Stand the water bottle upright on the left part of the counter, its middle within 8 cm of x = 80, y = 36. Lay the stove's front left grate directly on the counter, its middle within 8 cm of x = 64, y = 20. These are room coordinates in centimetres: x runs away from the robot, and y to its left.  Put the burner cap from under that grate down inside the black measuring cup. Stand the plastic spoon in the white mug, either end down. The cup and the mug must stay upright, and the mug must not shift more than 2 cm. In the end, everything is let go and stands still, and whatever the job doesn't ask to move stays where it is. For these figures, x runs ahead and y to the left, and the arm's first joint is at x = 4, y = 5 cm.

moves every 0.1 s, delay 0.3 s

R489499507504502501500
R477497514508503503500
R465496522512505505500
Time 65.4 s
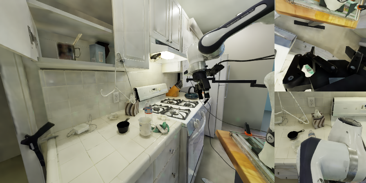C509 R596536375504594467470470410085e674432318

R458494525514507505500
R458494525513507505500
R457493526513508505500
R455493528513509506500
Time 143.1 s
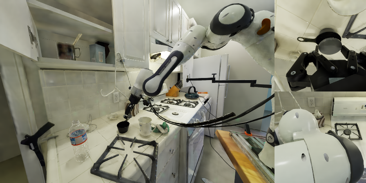C509 R478569398457590508480499402065e597451361

R483508502502499503490
R485506503502500503490
R487504504501500503490
R489502504501500503490
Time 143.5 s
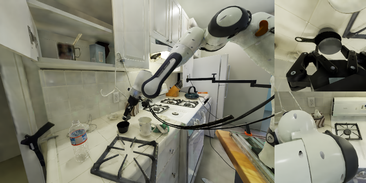C509 R476571398457590508480499402065e595453361

R490502504501500503490
R491502503501500503490
R491502503501500503490
R492502503501499503490
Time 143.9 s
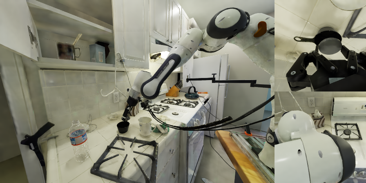C509 R475571398457590508480499402065e594454362

R494502502
R496501501
hold
hold
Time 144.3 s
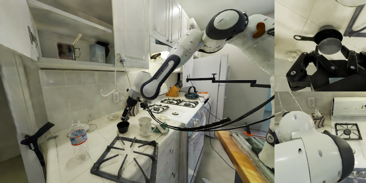C509 R473572399455589509481500402065e593455362

R501498500
R501498499
R501499498
R501499498
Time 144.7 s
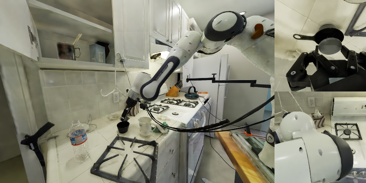C509 R472572399454588509481500402065e593456363

R502499498
R502500499
R502500499
R502500500
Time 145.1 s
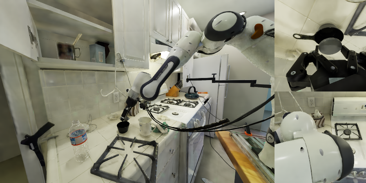C509 R472572399454588509481499402065e593456363

R502500500
R502500500
R502500499
R502500499
R502500499
R502500499
R499505499501500501490
R496510500
R492515500501501502490
R489519501501501503490
R488521502502502503490
R488521503502502503490
R488515504502502503490
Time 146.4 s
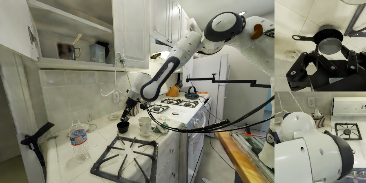C509 R472574398454588508481499402065e592457363

R488512505501502503490
R489510506501502502490
R490509507
R490510506
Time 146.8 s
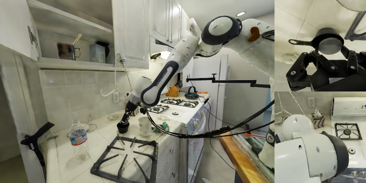C509 R472579397452588508481499402065e590459364

R490511506
R490511505
R490509505
R490507505
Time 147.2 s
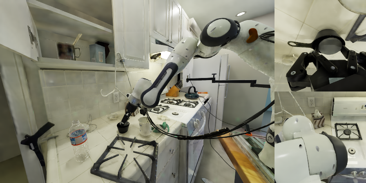C509 R472581398453588508481499402065e589461364

R491507505
R491507505
R491506505
R491505505
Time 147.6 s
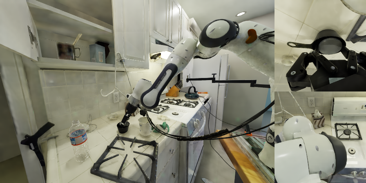C509 R471582398452587508481499402065e589462364

R492503504
R494502502
R496501502
hold
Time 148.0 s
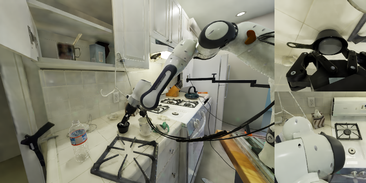C509 R470583398452587510480500402065e588463364

hold
R502499500
R502499499
R502499499
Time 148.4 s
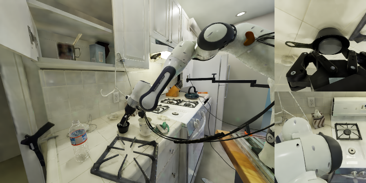C509 R469584399451587510479500402065e586464364

R502499499
R502499499
R502499499
R502499499
R502499499
R502499499
R502499499
R502499499
R502499499
R502499499
R502499499
R502499499500500500514
R502498499
R505492499
R508487498500500500496
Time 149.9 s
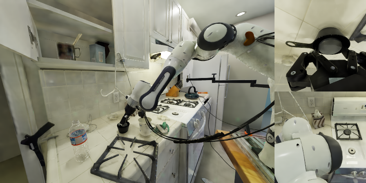C509 R469584399451587510479500402065e587464364

R512479497500500500490
R515473496500500500492
R524474505499502500500
R533476513499504499500
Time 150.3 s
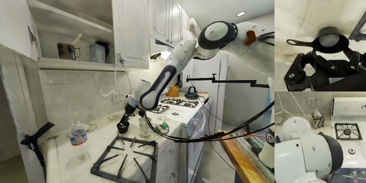C509 R469581399451586511479500402067e588461363

R537482518499505499500
R540486521499506499500
R541488521498506499500
R541488521498506500500
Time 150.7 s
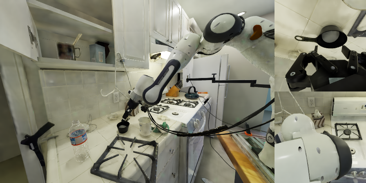C509 R476573403451586513477501403069e594455363

R540489524498506500500
R539490527499506500500
R537491529499505500500
R533494532499503500500
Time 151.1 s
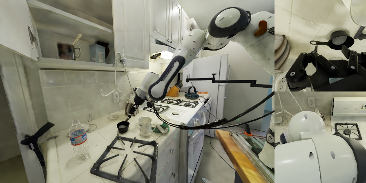C509 R487570411452587516470501405069e601450364

R529497535
R527500538
R523505540
R519509541497498500500
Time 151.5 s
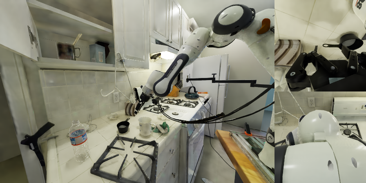C509 R498567421454587518465501406069e607447367

R515513541497496500500
R509516543496495500500
R504518547496494501500
R500519549496494502500
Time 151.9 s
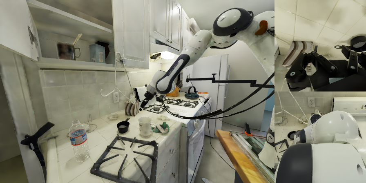C509 R507567433454587519465502406069e613448372

R498519551496493503500
R496519552496492503500
R495518550496492503500
R494517551497491504500
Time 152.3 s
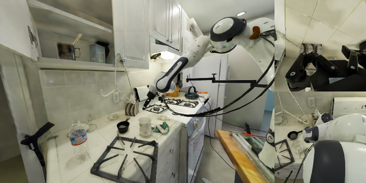C509 R513571446454587517469502405069e618453380

R493517552497490505500
R492516548497490505500
R492515550497489505500
R491515552497488506500
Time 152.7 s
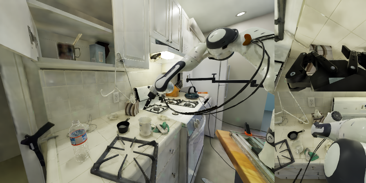C509 R515574460452587513476501403069e622461389

R490514547498489506500
R490513546498489507500
R490513542498489507500
R489512538498490507500
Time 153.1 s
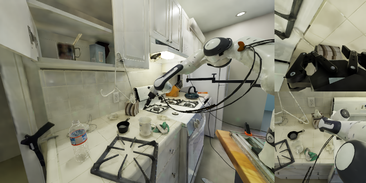C509 R516576472450586508486501401069e624470395

R490511534498491506500
R490511529498492506500
R491511525498493505500
R491510521499494505500
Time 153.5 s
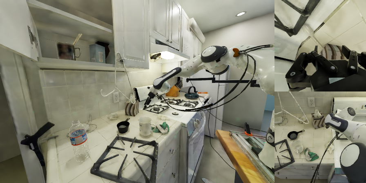C509 R516577482446584503495500400069e625480400

R492510518499495504500
R492510516499495504500
R492510515499495504500
R492509515499495504500
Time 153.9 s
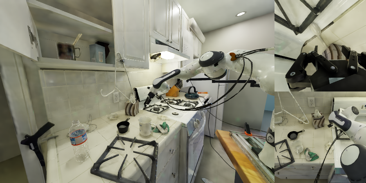C509 R515578487444583501499501400069e624486402

R492509512499496503500
R493509509498497503500
R493509506498497503500
R493509504498498503500
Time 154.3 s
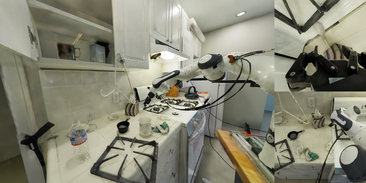C509 R515578490443582499502501400069e624490403

R494508503499498502500
R494508502499498502500
R495506504
R497501507
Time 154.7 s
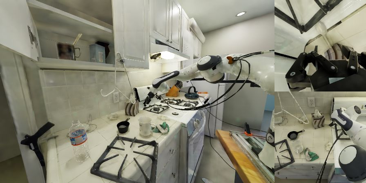C509 R514579491443582498503500400069e622492403

R499496509
R501494507
R501494504
R500496501
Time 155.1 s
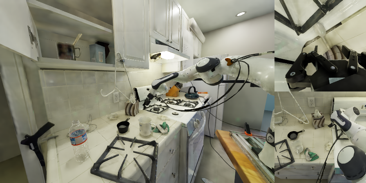C509 R513582491442581497505500400069e621495403

R500498499
R500500498
R501500498
R501500498
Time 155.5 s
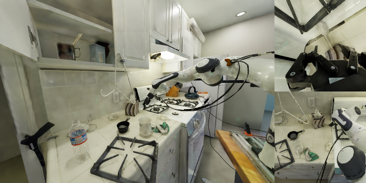C509 R513580492441581497504500400069e621496403

R502500498
R502500499
R502500498
R502500499
R502500499
R502500498
R502500499
R502500499
R502500499
R502500500
R497503500500500500462
R492507501500499500462
R487512501500499500465
R482516501500498500475
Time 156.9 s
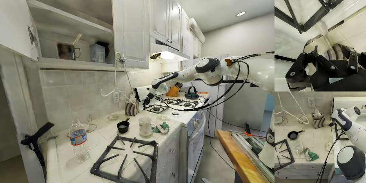C509 R513581492441581497505500400066e621496403

R479518504500498500484
R478520506501499501494
R483517509
R487518509
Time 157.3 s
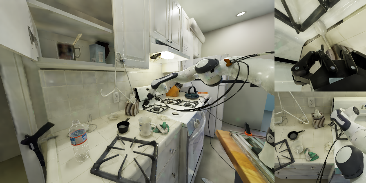C509 R510583490442581495507499400030e619497403

R492518509
R495515509
R496515508
R496515507
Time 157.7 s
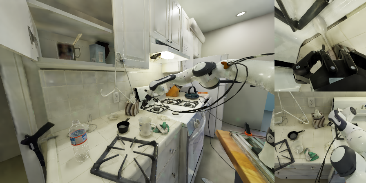C509 R506586490442581495507499400030e615502402

R496515506
R497515505
R497515505
R497514505
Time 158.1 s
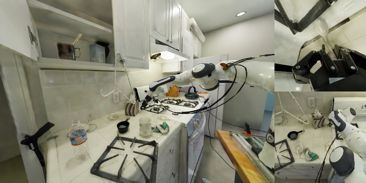C509 R506588490442581495507499400030e614504401

R497512506
R496510506
R496509507
R496508507
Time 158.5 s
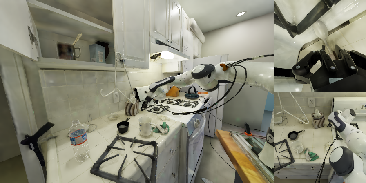C509 R507590490442581495507499400030e614505401

R496506508
R498502509
R500500500500500500500
R500500500
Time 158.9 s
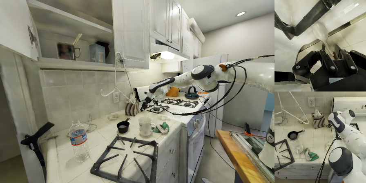C509 R506592489442581494508499400030e613506401

hold
R502500501
R503500501
R503500502
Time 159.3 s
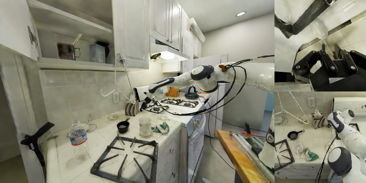C509 R505592488442581494508499400030e612507401

R504500502
R504500502500500500470
R504500502500500500470
R503500501500500500473
R503501500500500500483
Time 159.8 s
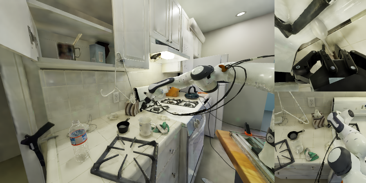C509 R504592488441581494508499400027e612507401

R502501500500500500492
R502501499500500500495
R502501499500500500495
R502501499500500500495
